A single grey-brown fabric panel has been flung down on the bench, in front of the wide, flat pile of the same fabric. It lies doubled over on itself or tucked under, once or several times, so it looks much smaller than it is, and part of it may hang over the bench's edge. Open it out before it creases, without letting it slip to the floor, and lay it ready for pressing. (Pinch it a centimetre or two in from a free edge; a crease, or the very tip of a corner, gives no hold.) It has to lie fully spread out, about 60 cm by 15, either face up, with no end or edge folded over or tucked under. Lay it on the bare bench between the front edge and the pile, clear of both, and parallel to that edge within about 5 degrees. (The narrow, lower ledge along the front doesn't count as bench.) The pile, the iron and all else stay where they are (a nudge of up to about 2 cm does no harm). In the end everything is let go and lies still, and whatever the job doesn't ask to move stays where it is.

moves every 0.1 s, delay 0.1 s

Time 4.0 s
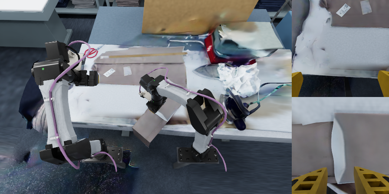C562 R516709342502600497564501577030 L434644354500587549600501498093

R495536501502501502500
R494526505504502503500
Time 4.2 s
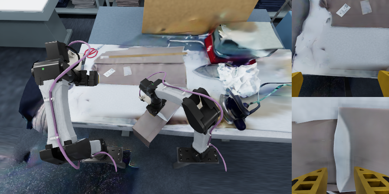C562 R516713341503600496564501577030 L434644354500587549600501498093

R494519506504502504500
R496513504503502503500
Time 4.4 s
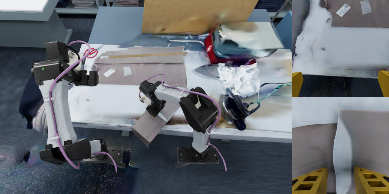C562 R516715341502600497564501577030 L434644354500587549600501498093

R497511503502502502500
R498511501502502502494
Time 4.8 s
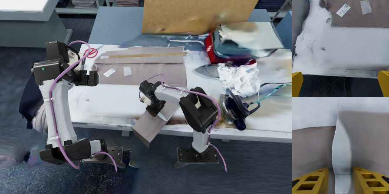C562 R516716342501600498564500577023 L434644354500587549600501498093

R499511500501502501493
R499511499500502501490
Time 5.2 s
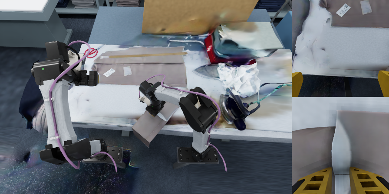C562 R515716342501600498564501577014 L434644354500587549600501498093

R501512501501502501495
R501512502502501501495
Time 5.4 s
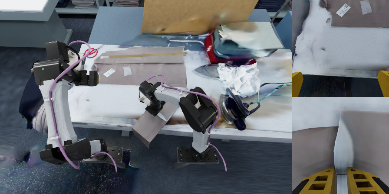C562 R515716341500600497564502577009 L434644354500587549600501498093

R501512503
R502510504502501500492
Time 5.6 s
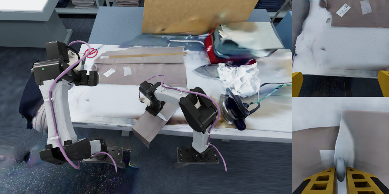C562 R515716341500600497564502577008 L434644354500587549600501498093

R502508504502501500492
R502501504502501500493
R502495504
R502490504
R501486505503502500493
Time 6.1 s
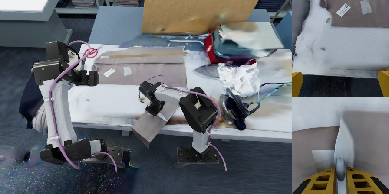C562 R515716341500600497564502577008 L434644354500587549600501498093

R501487505503502501493
R500488505503501501493
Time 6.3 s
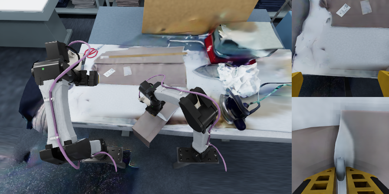C562 R515715341500600497564502577008 L434644354500587549600501498093

R500488505503501501493
R500488505503501501493
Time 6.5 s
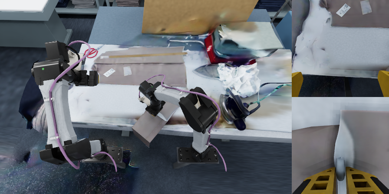C562 R515715341501600496564502577008 L434644354500587549600501498093

R500489505503501501493
R500489505503501501493
R500489505503501501493
R500490505503501501493
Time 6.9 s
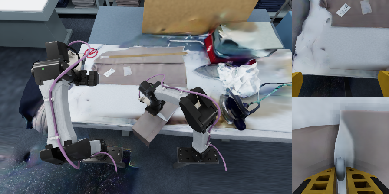C562 R515715341500600497564502577008 L434644354500587549600501498093

R500491504503501501493
R500495503
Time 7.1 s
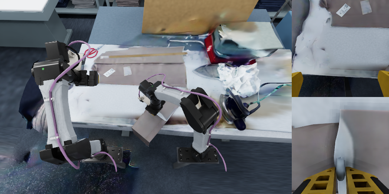C562 R514713342499600498564502577008 L434644354500587549600501498093

R501499502
R502501501
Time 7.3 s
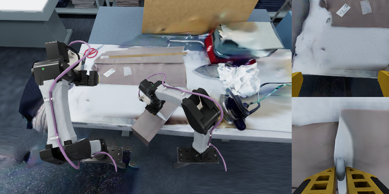C562 R514712342499600499565502576008 L434644354500587549600501498093

R502501501
hold
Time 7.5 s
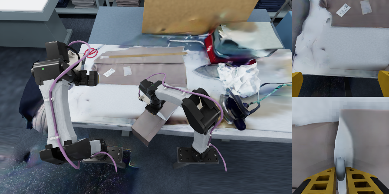C562 R515712342499600499565501576008 L434644354500587549600501498093

hold
hold
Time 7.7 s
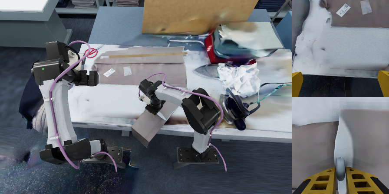C562 R515712342499600499565501576008 L434644354500587549600501498093

hold
hold
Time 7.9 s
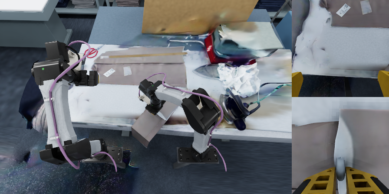C562 R515712342499600499565501576008 L434644354500587549600501498093

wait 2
R502495502
R504490504
R509475510502500498493
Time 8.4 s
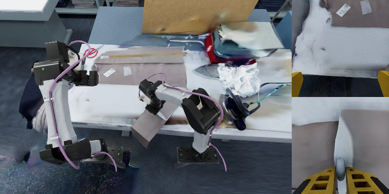C562 R515712342500600499565501576008 L434644354500587549600501498093

R513463516503500498493
R518452521505499497493
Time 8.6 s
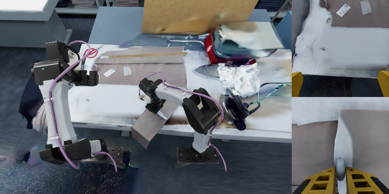C562 R516708344500600500566499575008 L434644354500587549600501498093

R522448521505498496493
R526448519506498492493
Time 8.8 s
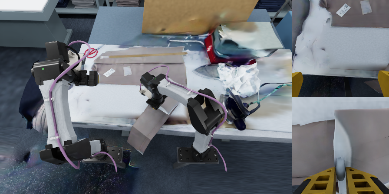C562 R518699349500600505567496574008 L434644354500587549600501498093

R529449518507497489493
R532448518511497486493
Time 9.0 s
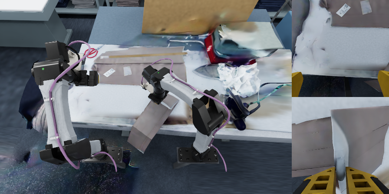C562 R522689353505599511567489574008 L434644354500587549600501498093

R535447520514497483493
R538444521517497481493
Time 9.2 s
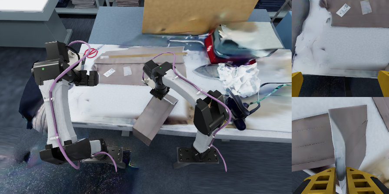C562 R524683356510598516566481573008 L434644354500587549600501498093

R539443524518497480493
R540443525519497480493
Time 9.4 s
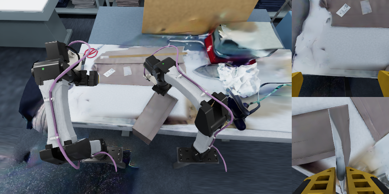C562 R529674359518595525563469571008 L434644354500587549600501498093

R540443527519498479493
R541444528518498480493
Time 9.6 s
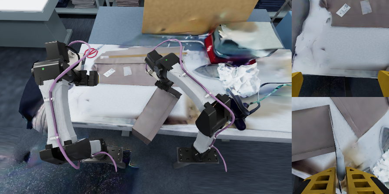C562 R534666363526590534560457568008 L434644354500587549600501498093

R542443529518499480493
R543445530517500480493
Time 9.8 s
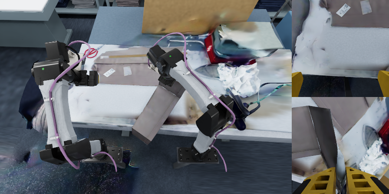C562 R539657367532585542556447564008 L434644354500587549600501498093

R542445530517500480493
R541446531517500481493
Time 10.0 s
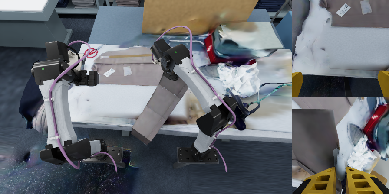C562 R545649371539578549552437558008 L434644354500587549600501498093

R540448531516500481493
R539451531514501483493
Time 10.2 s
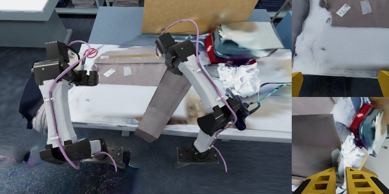C562 R551642374546571553547430554008 L434644354500587549600501498093

R536450534515502485493
R534451537515503487493
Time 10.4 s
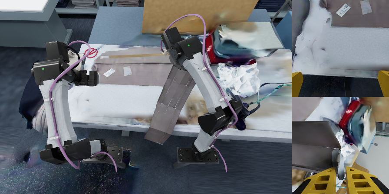C562 R560632377552563558542422547008 L434644354500587549600501498093

R532455539513504487493
R529462541511504487493
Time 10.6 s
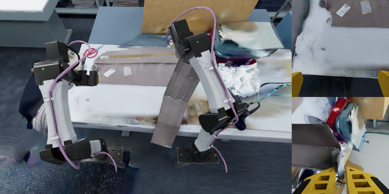C562 R564625379555558560540419542008 L434644354500587549600501498093

R527467541510504487493
R521475535508503489493
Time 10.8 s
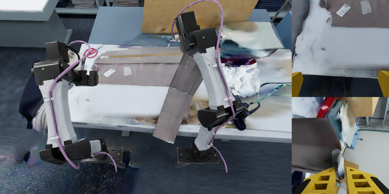C562 R569620383559553561536415538008 L434644354500587549600501498093

R515480530507502491493
R507488523505501494493
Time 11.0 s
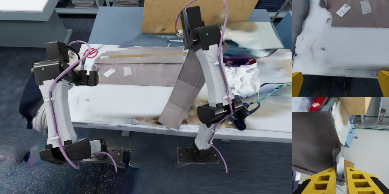C562 R572617386562549561533413536008 L434644354500587549600501498093

R502494520504501496493
R500499518503501497493
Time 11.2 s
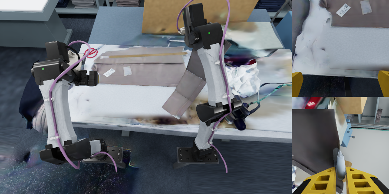C562 R573615386563547562531412535008 L434644354500587549600501498093

R500501518503501498493
R500502517503501498493
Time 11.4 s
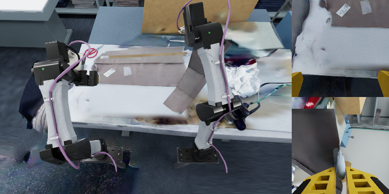C562 R573615386563547562531412535008 L434644354500587549600501498093

R500502517503501498493
R499502515503501499493
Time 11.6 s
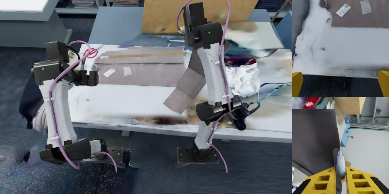C562 R573615388564546562530411535008 L434644354500587549600501498093

R499502511
R499500506
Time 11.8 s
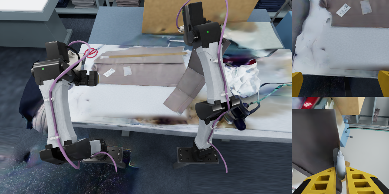C562 R573616390564545562530411534008 L434644354500587549600501498093

R500499502
hold
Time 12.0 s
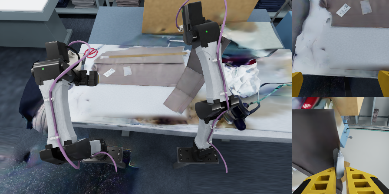C562 R573615391564544563530410532008 L434644354500587549600501498093

hold
hold
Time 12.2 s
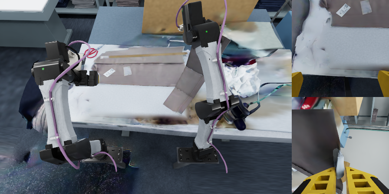C562 R573615391564544563530410532008 L434644354500587549600501498093

hold
hold
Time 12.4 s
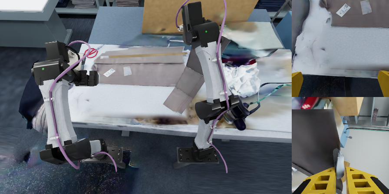C562 R573616391564544563530410532008 L434644354500587549600501498093

R500499498
R500499498
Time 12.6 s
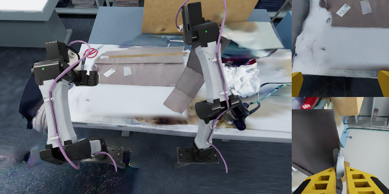C562 R573616391564544563530410533008 L434644354500587549600501498093

R500499498
R500499498
R500499498 L505503500499499500500
R500499498 L510506500499498499500
R500499498 L523514500497494498494
R500499498 L532520500496490498494
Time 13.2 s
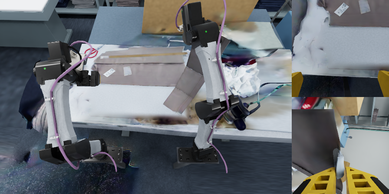C562 R573616391564544563530410533008 L438646354502588547600500497091

R500499498 L543524499496485498490
L546525499496481498493
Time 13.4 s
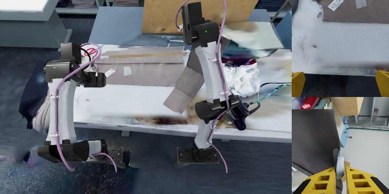C562 R573616391564544563530410533008 L446651354502591542600498498085

L546525499497477498491
L545526501497475497494
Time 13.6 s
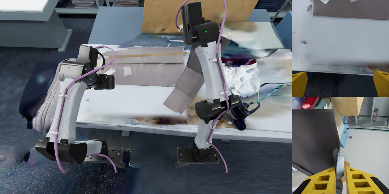C562 R573616391564544563530410533008 L458656352501592538600497505077

L545531503495473497490
L546535505494473498493
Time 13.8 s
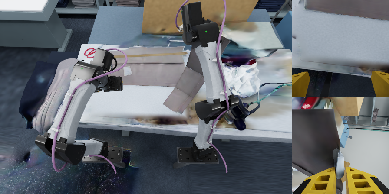C562 R573616391564544563530410533008 L465660352500593536599496511073

L548536504494473498490
L548535503495474498494
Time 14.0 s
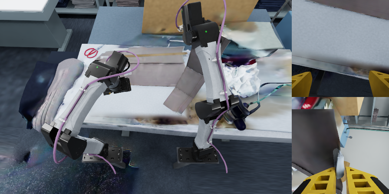C562 R573616391564544562530410533008 L474666352498595531598496521066

L548534503495475498490
L549534503494475498493
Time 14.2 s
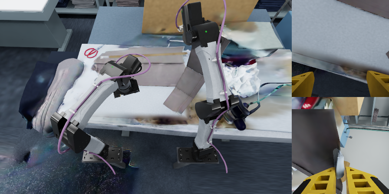C562 R573616391564544562530410533008 L485674351495597525595496532059

L551532504494476497490
L554528505496477496494
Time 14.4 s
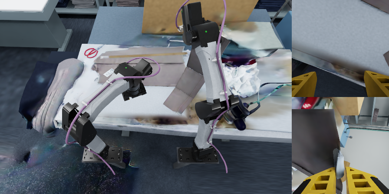C562 R573616391564544562530410533008 L491679351493598521592498539054

L556526504496478495491
L557527501494478495493
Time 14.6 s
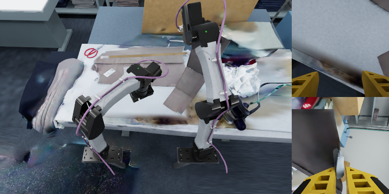C562 R573616391564544562530410533008 L501684352493598519588497547049

L558529499493479495490
L558531497492479495493
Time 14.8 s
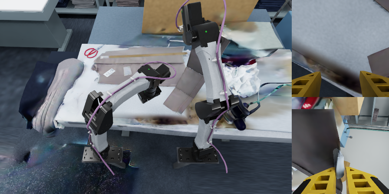C562 R573616391564544562530410533008 L510689353494599516583497555042

L558532496491479495490
L558532495490480495494
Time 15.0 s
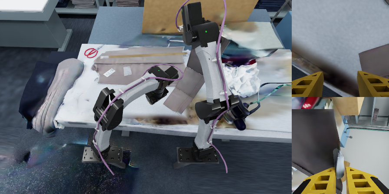C562 R573616391564544562530410533008 L520695353495599512578496562036

L552530495490481496492
L545527492490483497495
